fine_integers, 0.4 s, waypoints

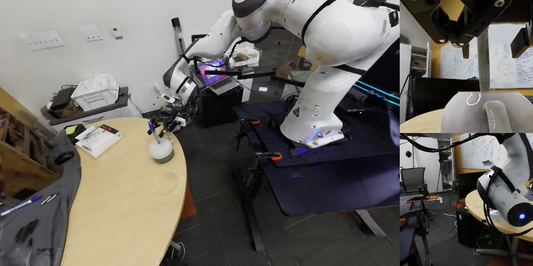R 633 -79 144, 46 88 -13, 88 -47 0, 60. Camera 422 375 558, 1 -71 -70, -99 9 -10
63267,-7877,14360,-16745,-10062,-14668,6036

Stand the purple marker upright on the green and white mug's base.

59526,-14764,17497,-16679,-10039,-14727,6037
